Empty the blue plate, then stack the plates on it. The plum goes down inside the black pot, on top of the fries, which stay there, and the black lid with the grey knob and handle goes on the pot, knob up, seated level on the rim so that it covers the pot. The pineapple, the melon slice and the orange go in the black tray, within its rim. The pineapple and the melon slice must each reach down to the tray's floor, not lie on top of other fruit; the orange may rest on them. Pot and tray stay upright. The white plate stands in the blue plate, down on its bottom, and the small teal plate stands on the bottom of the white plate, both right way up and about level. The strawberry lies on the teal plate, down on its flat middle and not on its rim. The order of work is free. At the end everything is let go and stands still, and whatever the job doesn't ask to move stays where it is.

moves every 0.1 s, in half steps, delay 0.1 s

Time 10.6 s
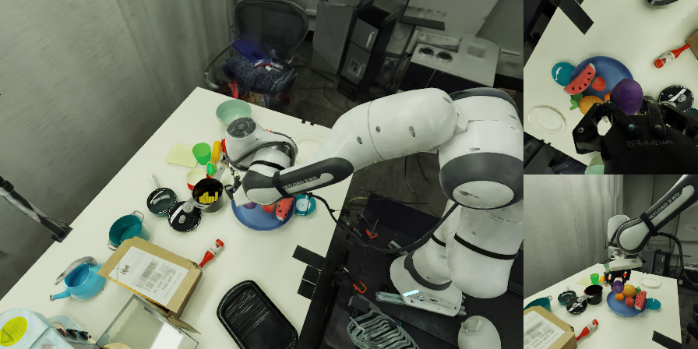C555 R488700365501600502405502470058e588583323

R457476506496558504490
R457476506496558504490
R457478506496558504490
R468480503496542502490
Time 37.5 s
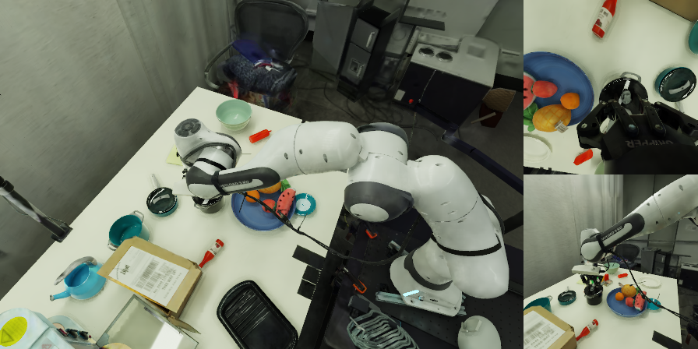C555 R450712376496600501400496508040e559612331

R530438503499492506482
R562430504501484512482
R594444506499478514485
R618462504498474518500
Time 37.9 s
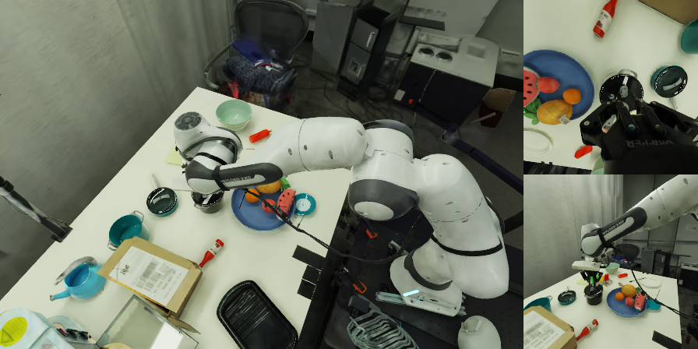C555 R450706377494600502400494506024e562608331

R631478499496474518500
R612490489496478516500
R611494481498476516500
R611496479498474518500
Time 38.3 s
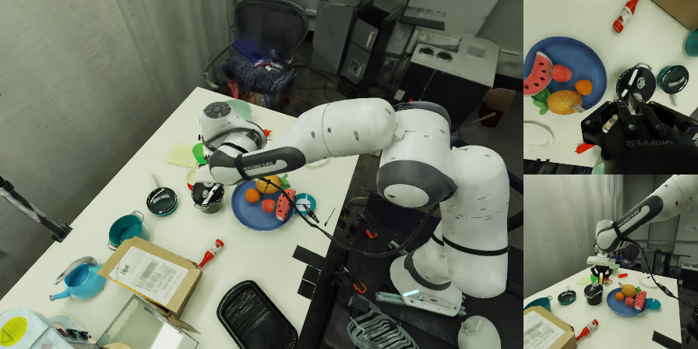C555 R464703381488599500401488497022e572596331

R616496482498472520500
R600494484498476516500
R604492487500476518500
R606492485500476518500
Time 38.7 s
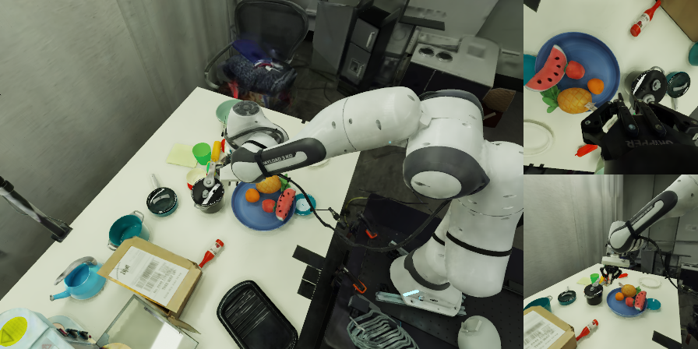C555 R476703382482598497402481489022e582589330

R614494486500474520500
R600494488502478516500
R602492490502478516500
R604492491502476518500
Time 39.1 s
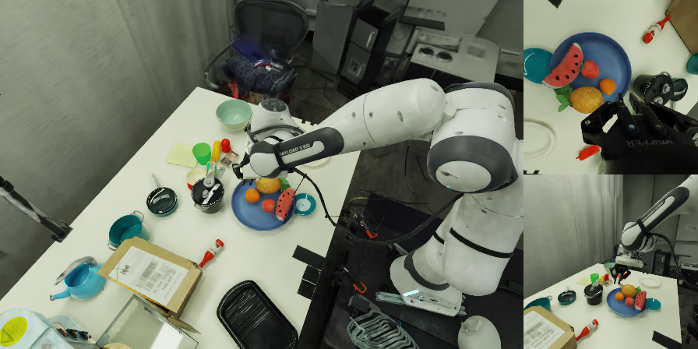C555 R488704382475597492405474481022e590584330

R611494491502474518500
R597494494505478515500
R601494494505478515500
R603494493504476517500
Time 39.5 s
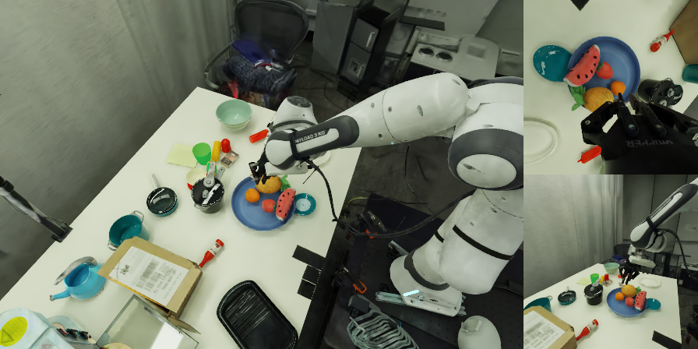C555 R499704383470594487409467474022e597580329

R613496494504474519500
R599496492505480513500
R604496491503480512500
R606496489501476512500
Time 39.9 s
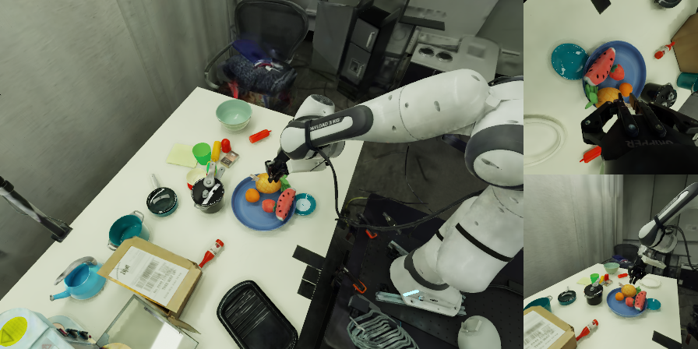C555 R511704385464592483415460467022e603578327

R616496490499474514500
R601496492499478512500
R603500493499480512500
R604504489499478514500
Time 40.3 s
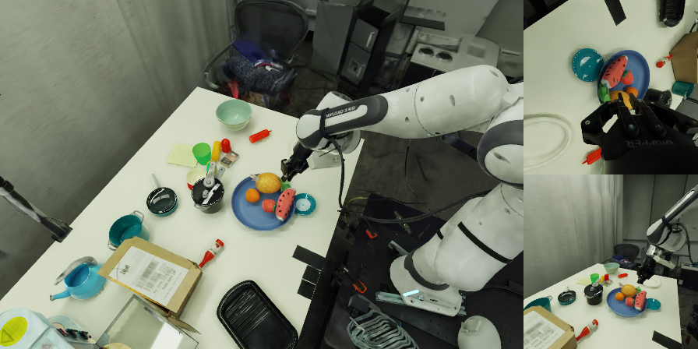C555 R523704386460589477420454460022e608576326

R612508487499476514500
R596506488499480512500
R590522489499480512500
R586536487499478514500
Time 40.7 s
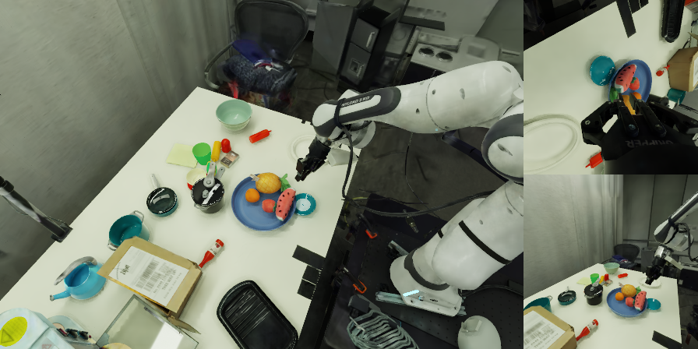C555 R535705387458586470427448455022e612576327

R586550487497476514500
R574548487497480510500
R553556489497484508500
R533558487499486508500
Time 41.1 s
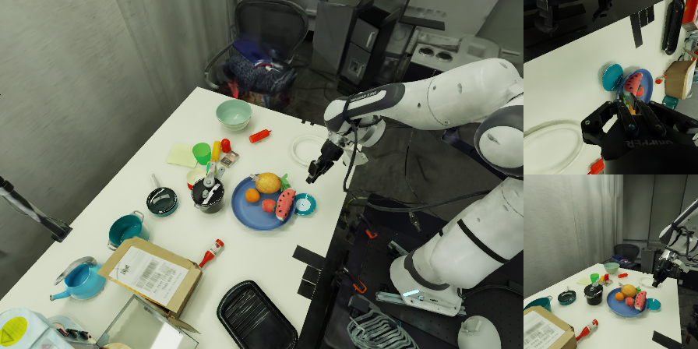C555 R545710387456582464434443451022e612577330

R523556488499486506500
R519552492499488506500
R519544496500488504500
R516536498502490504500
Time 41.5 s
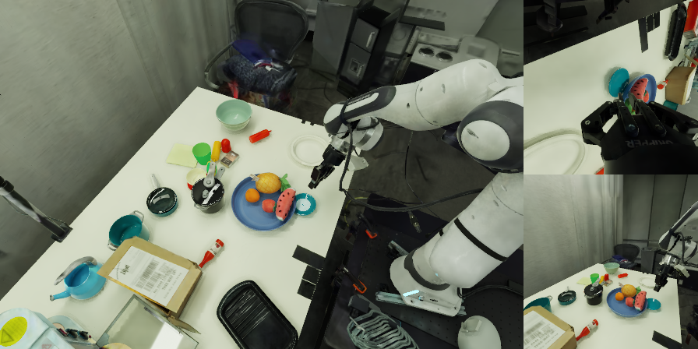C555 R547717386455580460438440449022e609579335

R516530498502492504500
R516526498502492504500
R517526496502492504500
R517526496502492504500
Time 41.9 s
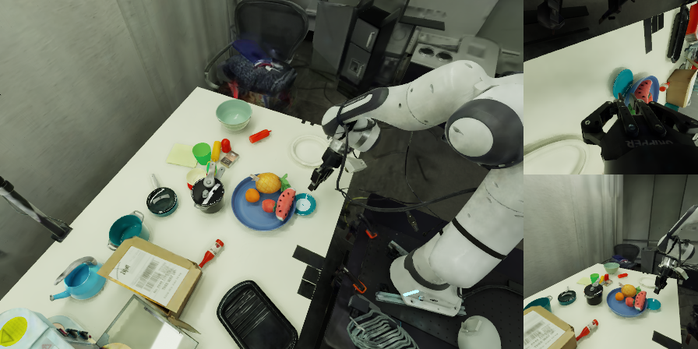C555 R548721386456580459439440448022e606580338

R517520496502494504500
R515516495502496504500
R515510495
R513506495
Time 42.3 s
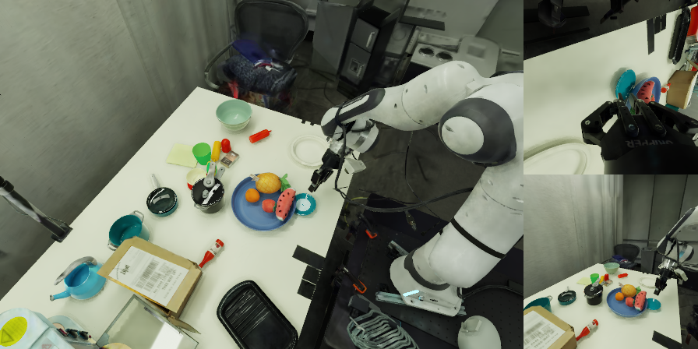C555 R548723386456579458441439448022e605582340

R513504493
R513504493
R513504493
R511504491
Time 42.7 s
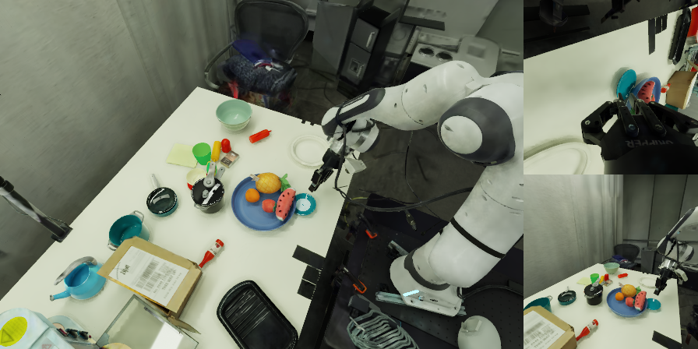C555 R549724387455579458442439447022e605582340

R507504491
R503502490
R501500494
hold
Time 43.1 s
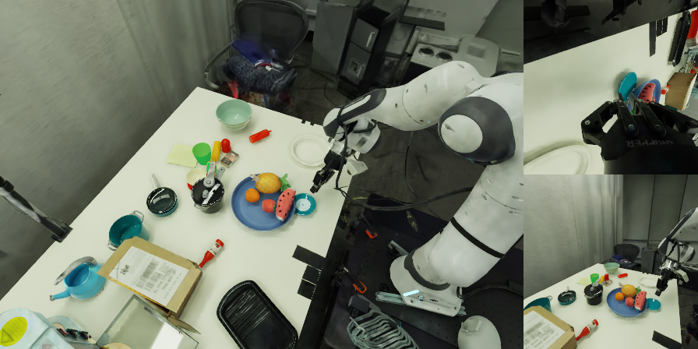C555 R550724385455578457442438447022e605582340

hold
R500496504
R500496504
R500496504
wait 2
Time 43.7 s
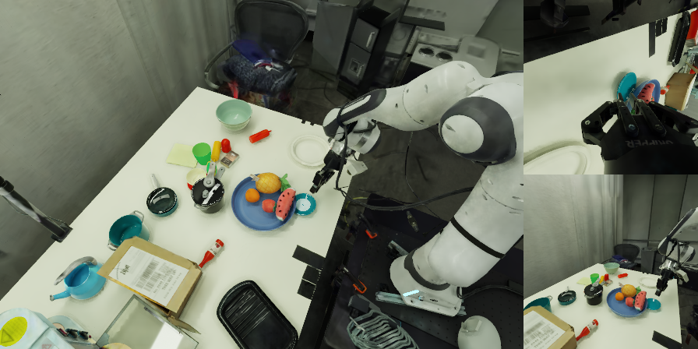C555 R550724385455579458443438446022e605582340

hold
hold
hold
hold
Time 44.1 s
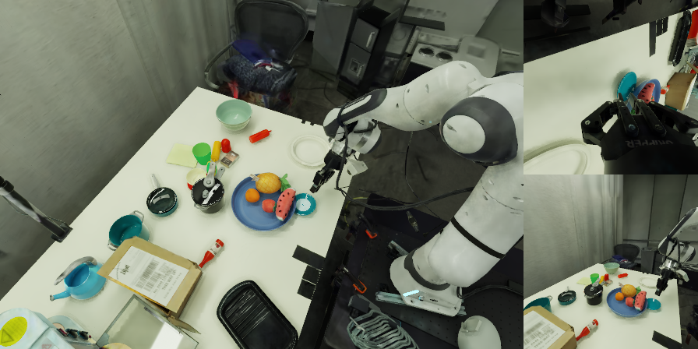C555 R550724386455579458442438446022e606581340

hold
R500506498
R498512498
R498514498
R498518498
R498522500
R498524500
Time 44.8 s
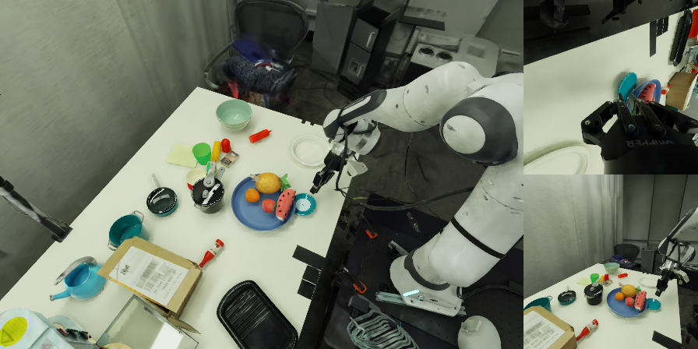C555 R550725385455579458442439447022e605581340

R498528502
R500530502
R500528504
R500530504
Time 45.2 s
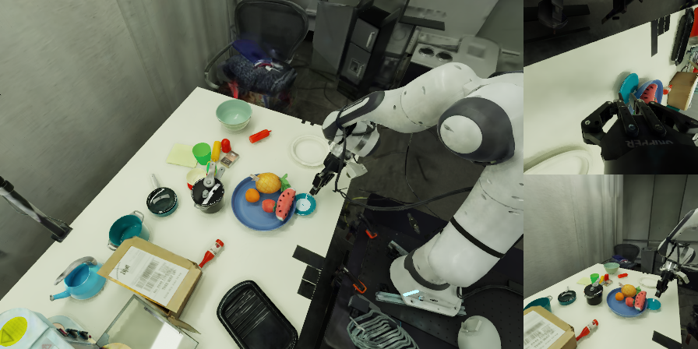C555 R550727384455579459441439447022e605582341

R497530506
R497528506
R497530508
R497530508
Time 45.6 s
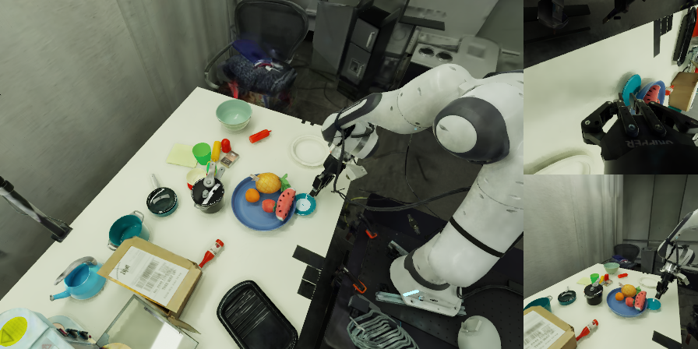C555 R550729384455579459441439447022e604583342

R495528510
R495528510
R495528512
R495528512
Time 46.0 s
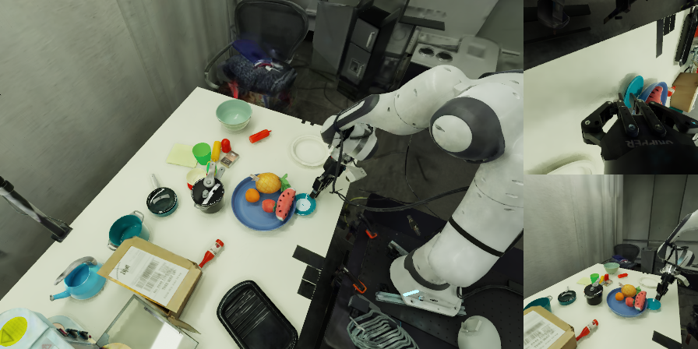C555 R550731383455579459441439447022e603584343

R495530514
R493530513
R493532513
R493532513
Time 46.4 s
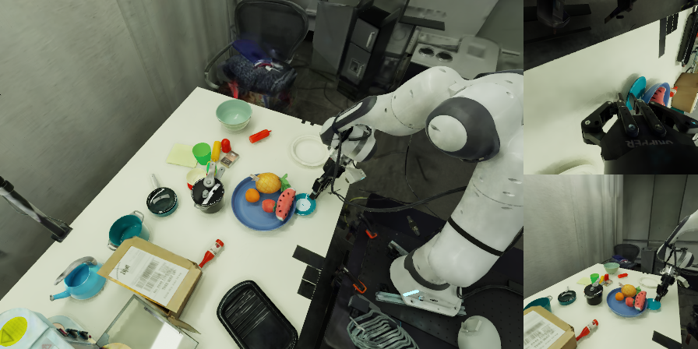C555 R550733383455579459441439447022e602584344

R495532514
R497538512
R500500500500500500500
hold
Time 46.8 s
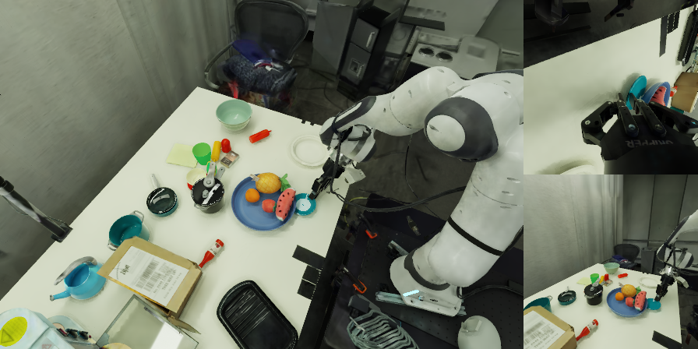C555 R550733384454579459441439447022e601585345

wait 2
R489500489
R478502480
R480502480
R486502484
R493502491500500498478
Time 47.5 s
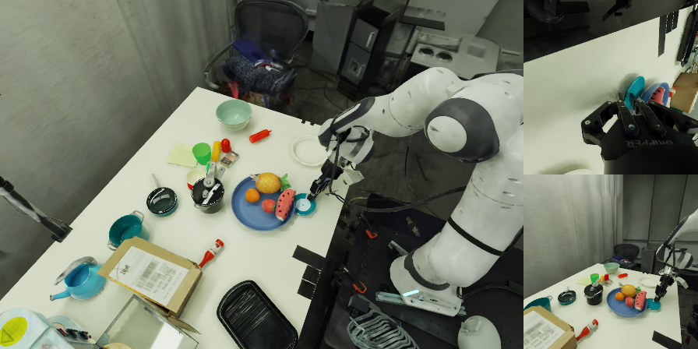C555 R548733382454579459442438447022e601585344

R496502498500502498478
R496502498500502500481
R498502498500502498488
R500508496498500498490
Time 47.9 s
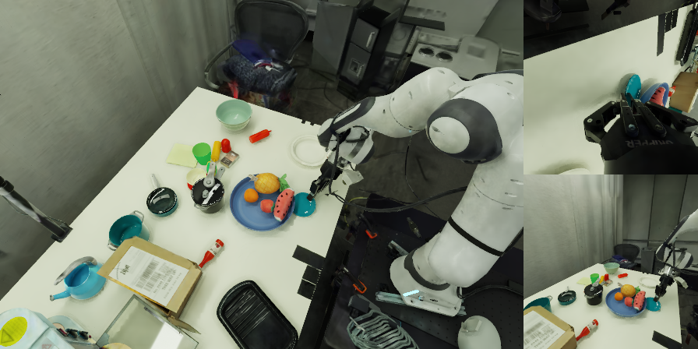C555 R547732382454579459442438447010e601584343

R502510496498500498491
R502512496498498498491
R502512496
R502512496
R502512496
R502512496
R517506496
R529502495
R543494494
R557488494
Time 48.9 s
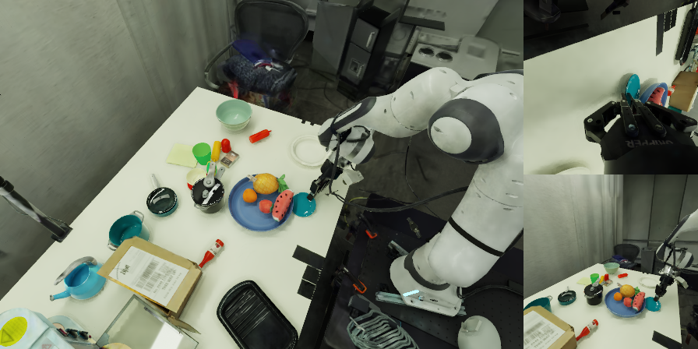C555 R547732381453579460441438448009e602584343

R557474494
R551462493496496502492
R539438494493496505493
R527416495489496507493
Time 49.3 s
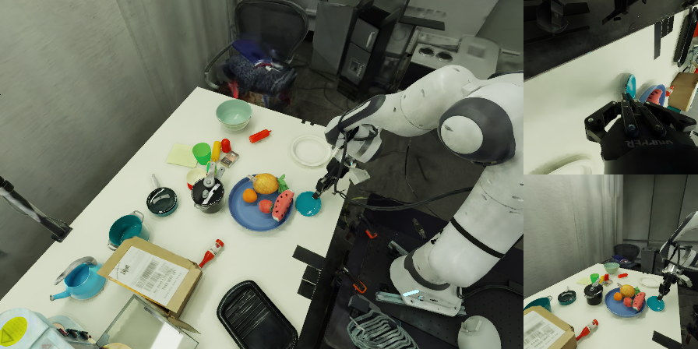C555 R552728381453579460441438448006e606581340

R521394496487498509495
R515376495485498512500
R511400495487498511500
R513432495491498507500
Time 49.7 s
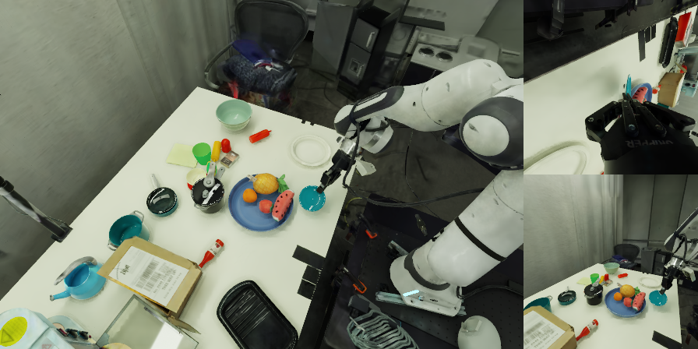C555 R554716381450575456444434450004e612578334

R513464495494498503497
R513484491494496501497
R513492491494496499497
R513492495494496499497
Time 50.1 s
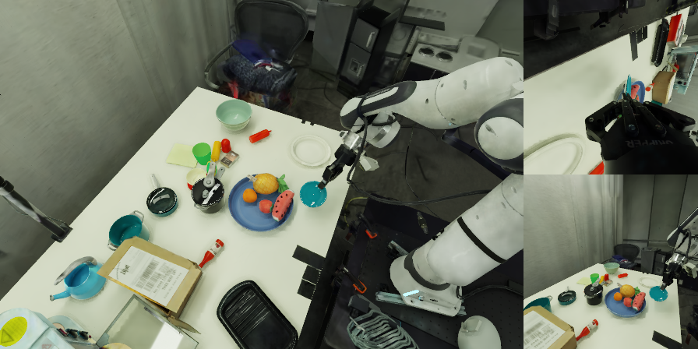C555 R554711381448573456445432451004e615576331

R510492499
R506492503
R501492506
R497494506
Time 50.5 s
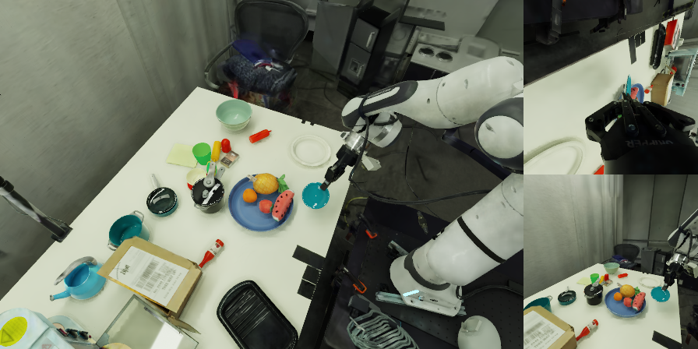C555 R556710380449572453446431452004e615576331

R495496506
R496498504
hold
hold
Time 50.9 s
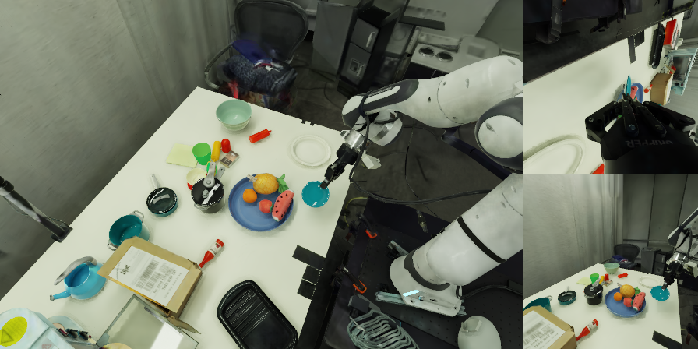C555 R555709381449572453446431452004e615576331

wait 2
R501500528500498500497
R504496559500496500497
R505496571500494502497
R507498587498494502497
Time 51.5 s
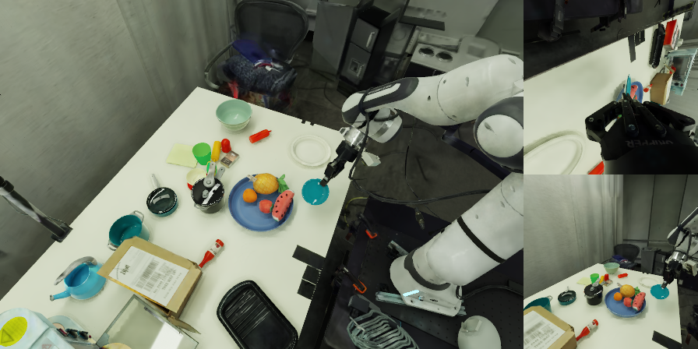C555 R555708384449572453447431451003e615577332

R506504595498494502497
R506506601498492500497
R504510583498492500497
R503512585498490502497
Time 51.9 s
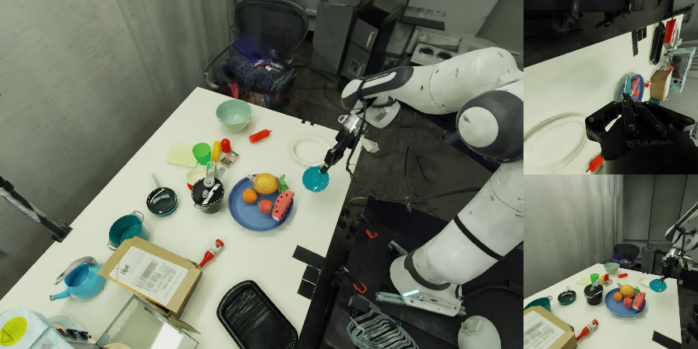C555 R556705396450572452448431450003e612580339

R503512589498490502497
R504510599498490502497
R504512583498492502497
R503518587498490502497
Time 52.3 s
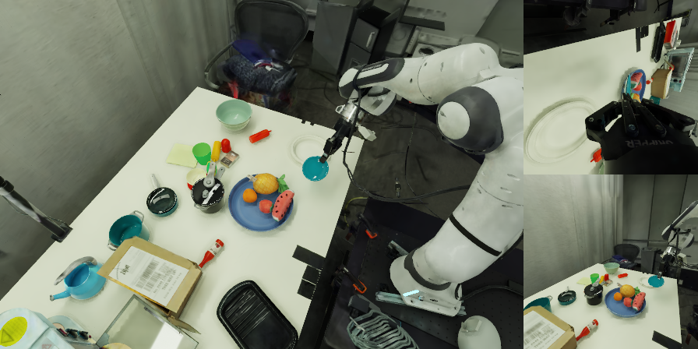C555 R557705408451572450449430449003e609584347

R503522591498490502497
R504524601498488504497
R501524585500490504497
R503528589500490504497
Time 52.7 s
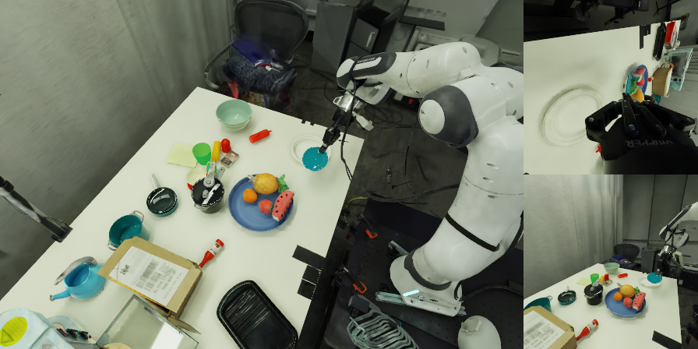C555 R558705420453571448451430449003e607590356

R501530591500488504497
R502532601500488504497
R499530584500488504497
R499538586500488504497
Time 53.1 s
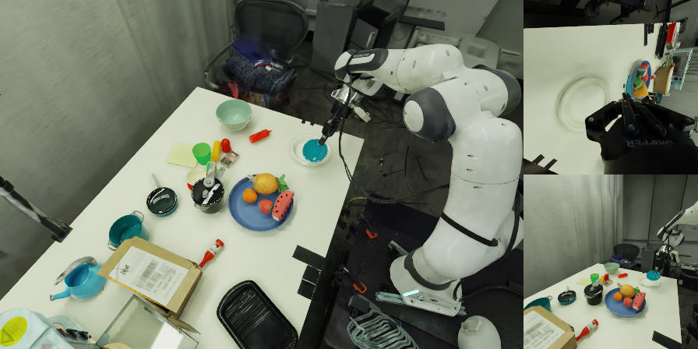C555 R559706431454571446452430448003e605598364

R497544590500488504497
R496548596499488506497
R494542580499490506497
R494554562499490506497
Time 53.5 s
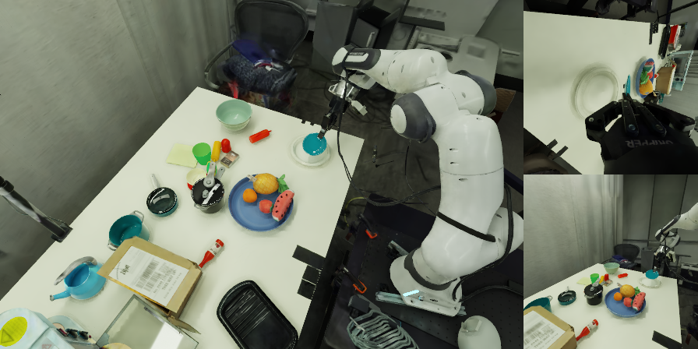C555 R561710442456571445454429446003e604608373

R491562545500492504497
R488562535500492504497
R489558529500492504497
R490546523500494504497
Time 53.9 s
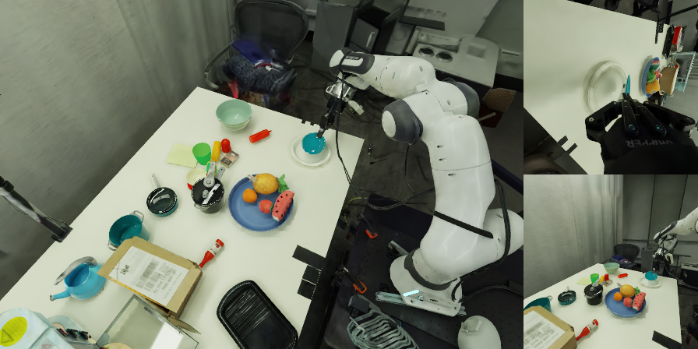C555 R561717448457570443455429446003e605618379

R490538517499496506497
R491532513501496506497
R491530509501496506497
R489530509501496506497
